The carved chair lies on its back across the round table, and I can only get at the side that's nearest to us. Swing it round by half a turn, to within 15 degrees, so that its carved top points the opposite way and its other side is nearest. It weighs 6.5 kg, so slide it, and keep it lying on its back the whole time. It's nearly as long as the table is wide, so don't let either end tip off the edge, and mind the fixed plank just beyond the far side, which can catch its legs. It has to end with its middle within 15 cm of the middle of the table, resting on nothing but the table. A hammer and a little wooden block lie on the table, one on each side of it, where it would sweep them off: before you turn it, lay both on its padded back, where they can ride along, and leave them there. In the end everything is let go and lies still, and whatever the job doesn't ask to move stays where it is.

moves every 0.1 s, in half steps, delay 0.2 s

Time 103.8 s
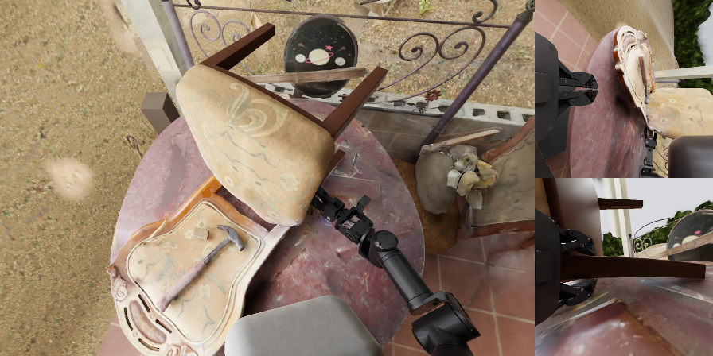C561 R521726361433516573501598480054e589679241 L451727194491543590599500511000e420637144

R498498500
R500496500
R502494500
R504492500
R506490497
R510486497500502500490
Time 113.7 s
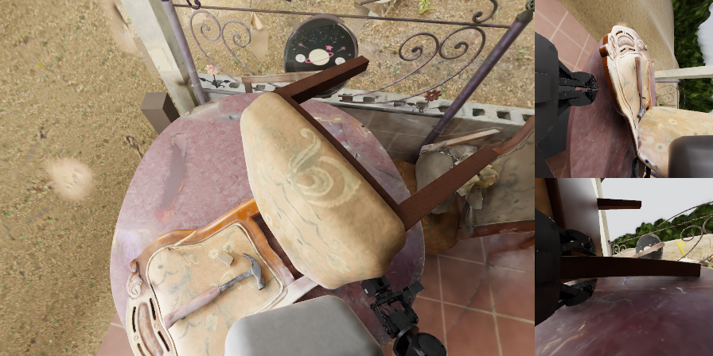C561 R557726303462516591494598480055e607665178 L451727194491543590599500511000e420637144

R510498483500504500490
R508498487
R507498489
R505498495
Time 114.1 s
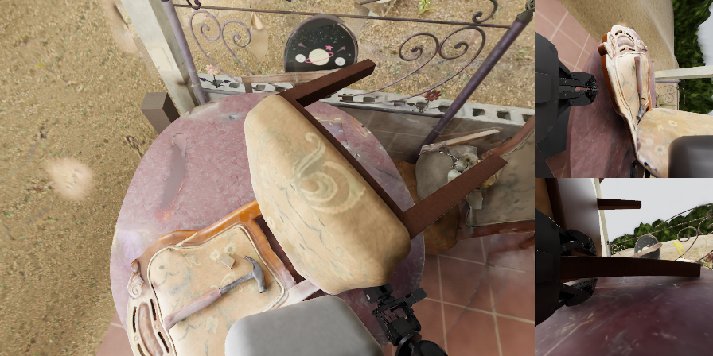C561 R559726299464516592494598480055e607663175 L451727194491543590599500511000e420637144

R504498500e493502493
R502498500e491504493
R500500500
R500500500502502500514
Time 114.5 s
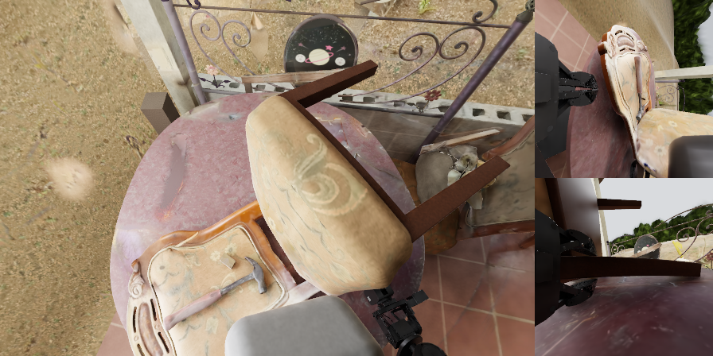C561 R559726298464516592494598480055e607662174 L451727194491543590599500511000e420637144

R500500500502502500511
R500500500500502500509
hold
hold
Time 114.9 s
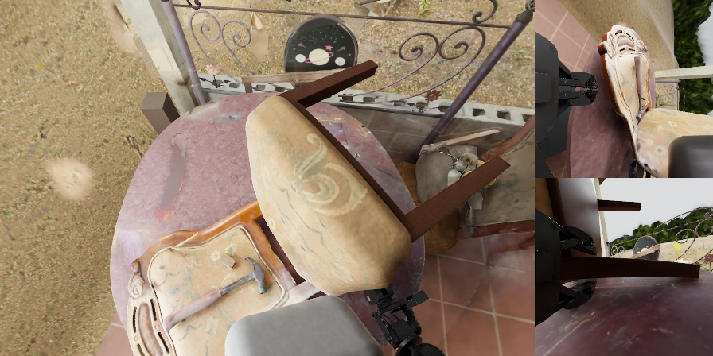C561 R559725299465515592494598481063e606663174 L451727194491543590599500511000e420637144

R500506498
R500504498
R506502481
R512500464
R520498447
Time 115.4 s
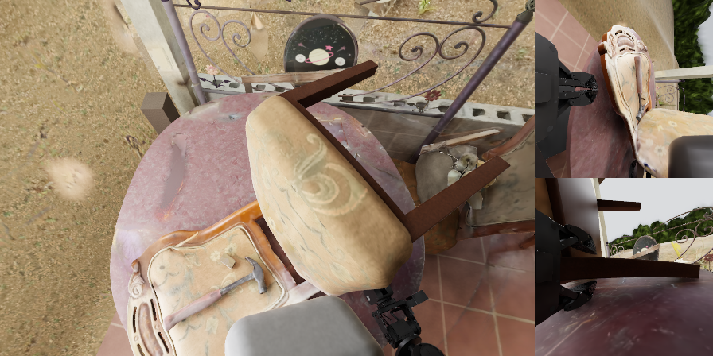C561 R559725298465516592494598481064e606662173 L451727194491543590599500511000e420637144

R522496445
R517500454
R514496462
R512494468
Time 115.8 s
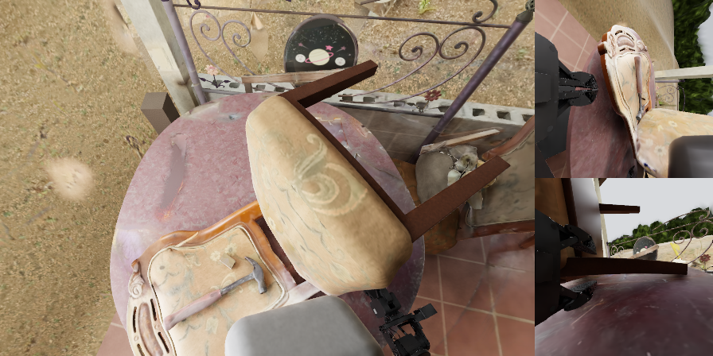C561 R563725289466516593494598481064e608656169 L451727194491543590599500511000e420637144

R511494472
R508494479
R504494483
R504494485
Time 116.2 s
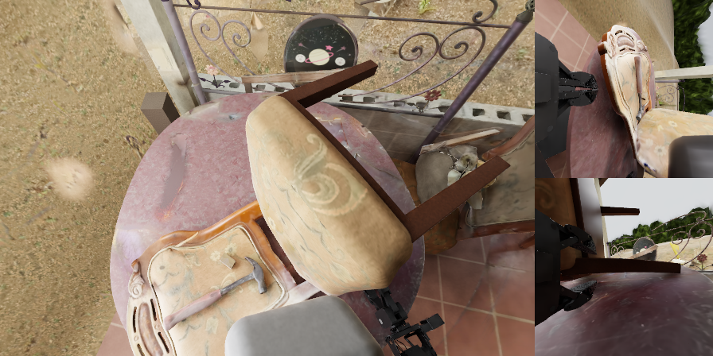C561 R565724282466516593494598481064e609652166 L451727194491543590599500511000e420637144

R503496488
R503496490
R503496492
R503494492
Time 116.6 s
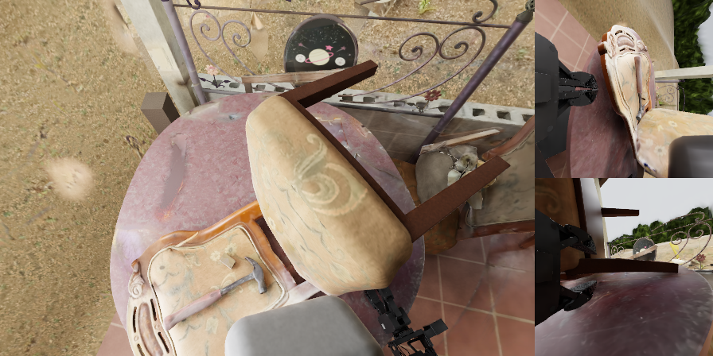C561 R566724279466516593494598481064e609649165 L451727194491543590599500511000e420637144

R501496494
R500496496
hold
hold
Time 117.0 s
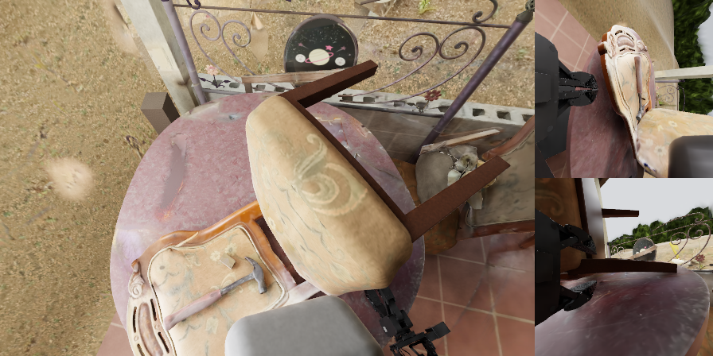C561 R567723278466516592494598481064e610648164 L451727194491543590599500511000e420637144

hold
hold
hold
hold
hold
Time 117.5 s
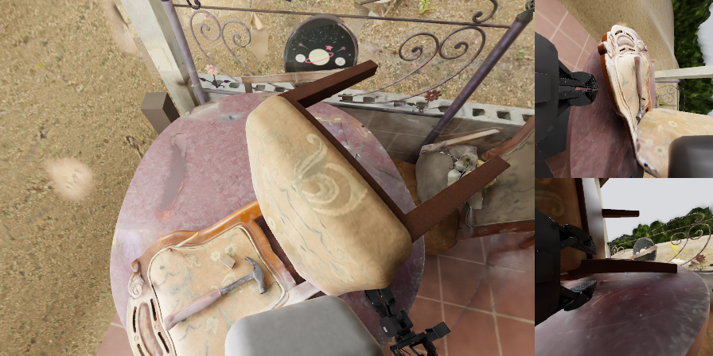C561 R567723278465516592494598481064e610648164 L451727194491543590599500511000e419637144

R502500502 L492504521
L485508540
R504502502 L486502538
R504502502500498500500 L493498525
R506502503 L494500515
R506502503 L493500511
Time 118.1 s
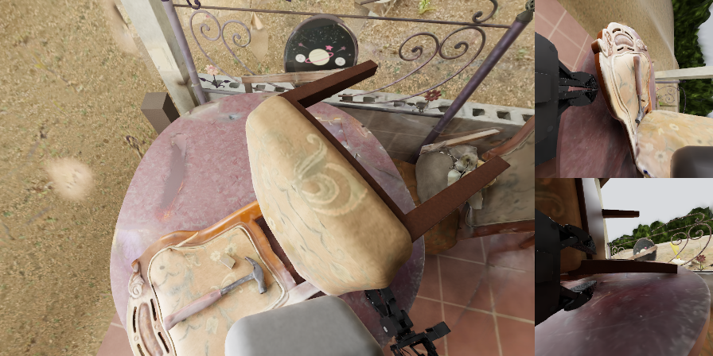C561 R567723278465516592494598481064e610648164 L449728200490543590599500511000e416637145

R504502503 L492496513
R504502503 L492494515
R504502503500498500500 L490492517
R504502502 L490492519
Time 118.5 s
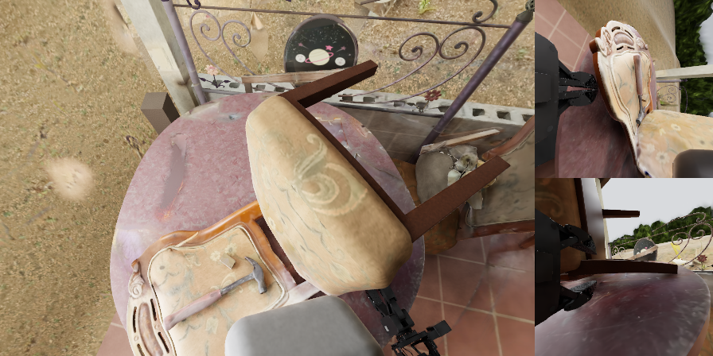C561 R567723278464516592494598481064e611647165 L448729201491544589600500510000e415637146

R504502503 L489490522
R502502504 L489488522
R500502504 L487488524506498499500
R498502502500498500500 L487488526506500499500
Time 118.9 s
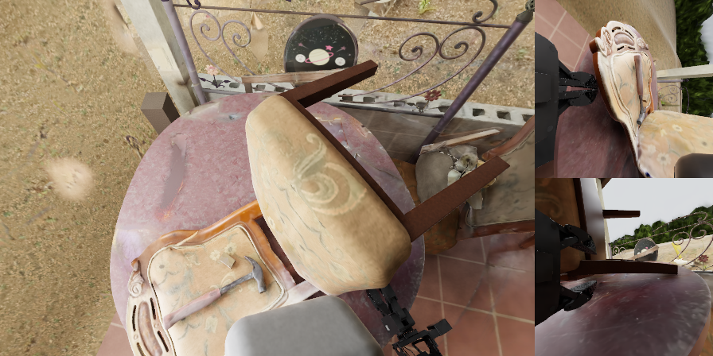C561 R568723279463515592494598481064e611647166 L447729202491545589600501510000e413636146

R498502502 L485488528506500499500
R496502502 L483488528506498499500
R494502503 L482488530506498497500
R492502503 L482488530506498497500
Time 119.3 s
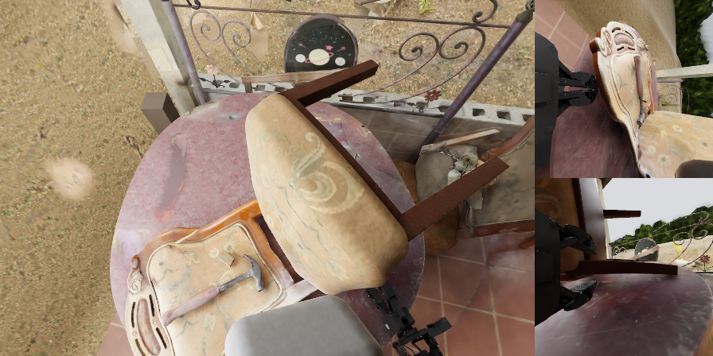C561 R567723279463515592494598481064e612648166 L445730204491545589600501510000e411636147

R491500505500498500500 L478486533506500499500
R489500505 L476486533
R487500506 L472486538506500499500
R485498506 L473486540506498497500
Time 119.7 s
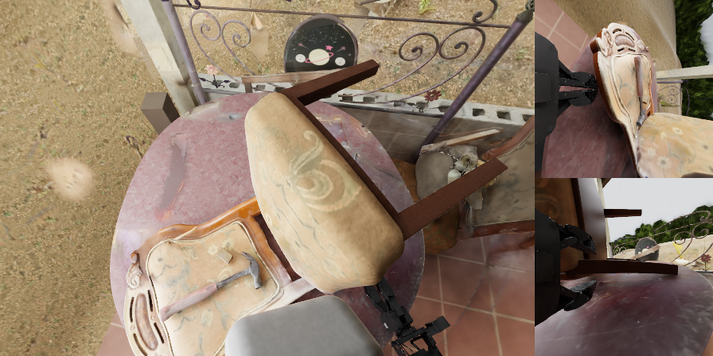C561 R566723280462516591494598481064e611649167 L441730207491545589600501510000e408635149

R485498506 L473486542506500497500
R485498506502498500500 L473486542506500499500
R487500506 L473486542506500499500e481496512
R487500506 L473486542506500497500
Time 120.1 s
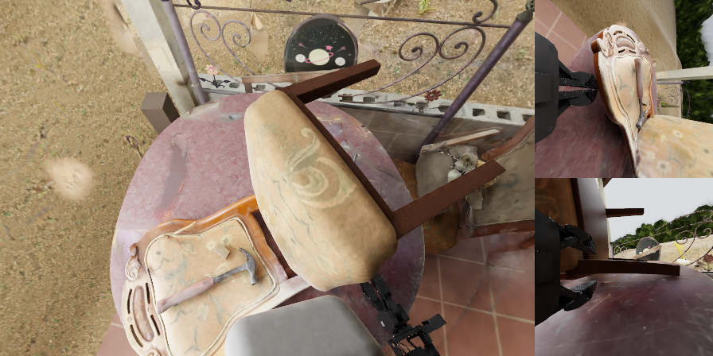C561 R564723281462516591495598481064e611650167 L436730211491545589600501510000e403635152

R487502506 L473486544506500497500
R485500506500498500500 L473484544
R487498508 L475484543
R487498508 L475484543504500500500
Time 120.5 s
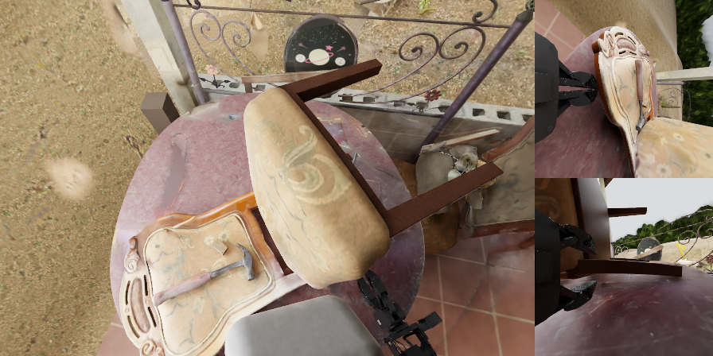C561 R561723282461515591495598481064e610651167 L430730216491546588600501510000e399634154

R485498508 L475484545
R485498506 L475484545
R487498506500498502500 L479484545506502497500
R489498505 L483484540506502497500
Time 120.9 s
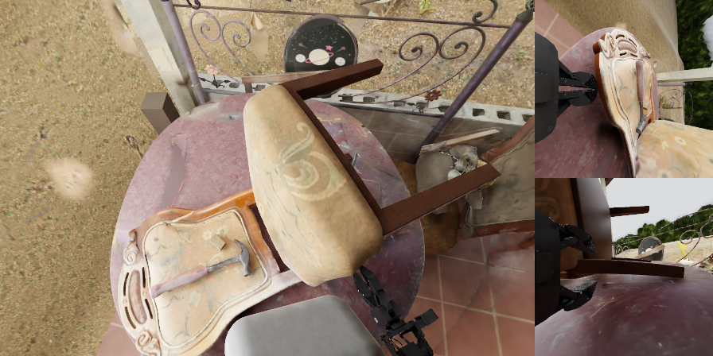C561 R559723283460515590496598481064e609653168 L425730221491547588600502510000e394633158

R491500505 L486482536506502497500
R492502503 L492482533506502497500
R494500503 L494484531506500497500
R494500503 L493484529506500497500
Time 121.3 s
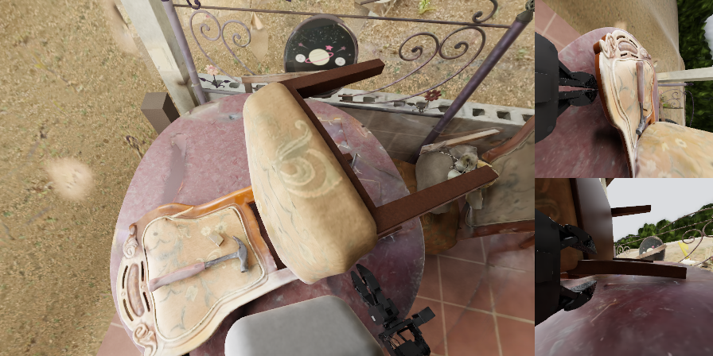C561 R557723284459515590495598481064e609654168 L421730225492548588600502509000e390632162

R494500503 L493484529506500497500
R494498503 L495484529506500497500
R498498502500498500500 L498486520508500497500
L502488514508502499500e507500491
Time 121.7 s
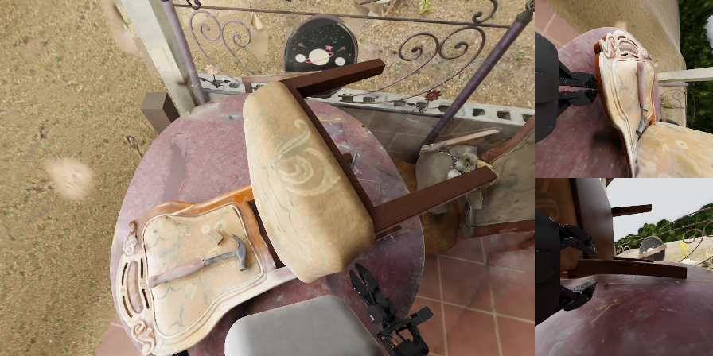C561 R556723285459515590495598481064e609654168 L420730227492548587600501509000e389631164

L501488512506500499500
L499488512
L500488514
L500488514
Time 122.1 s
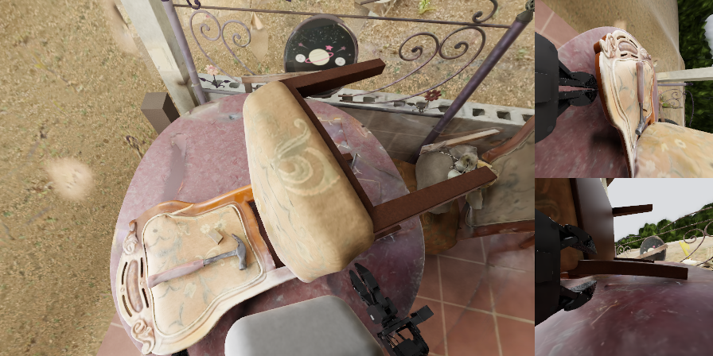C561 R556723285459515590495598481064e609654168 L420730227492547588600501508000e389631163

L500488514
L500488514
L499490512
L500490514
L500490514
L501490512
L501490512
L500490514
L500490514
R500500502 L498488518
R498500502 L495486525
R497500504 L490486533
R493500505500498500500 L488488536
R489500505 L484488538504504498500
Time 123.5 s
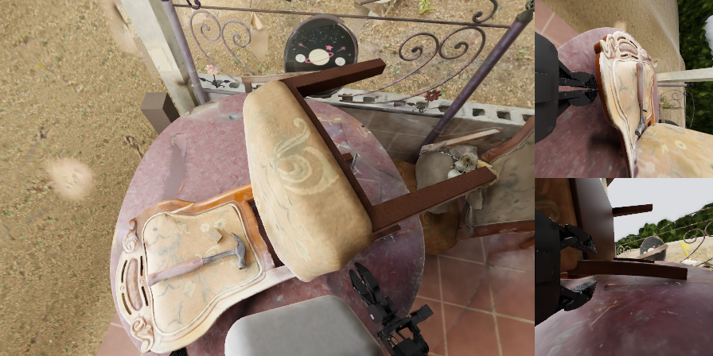C561 R556723285459515590495598481064e609655169 L418730229492548587600501509000e388631164

R486502504 L483488538
R487500506 L481488541502502498500
R487500506 L483488540
R487498508500498500500 L485488540502504500500
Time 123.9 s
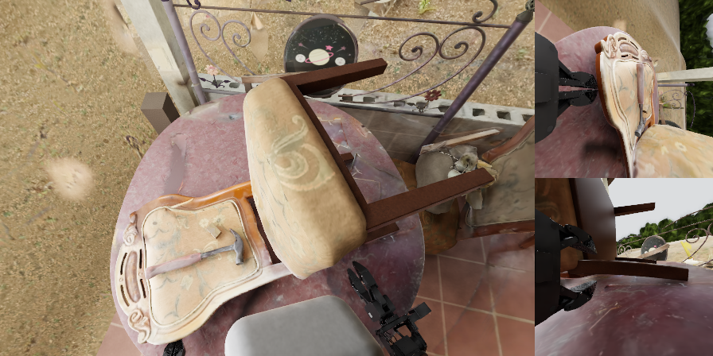C561 R554723286458515589496598481064e609656169 L414729234493548587600501508000e384630169

R485498508 L483490540
R485496508 L483490542
R483496506 L483490542502504498500
R485496506 L483490540
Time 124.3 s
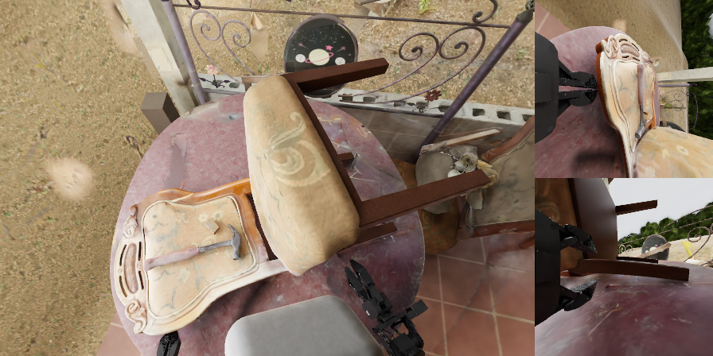C561 R552724288457516589496598481064e608657170 L410729239493550587600501507000e380628175

R485496508502498502500 L483488540e485490528
R485496508 L485488540e487490524
R487498508 L485488542502504498500
R487500506 L483490544
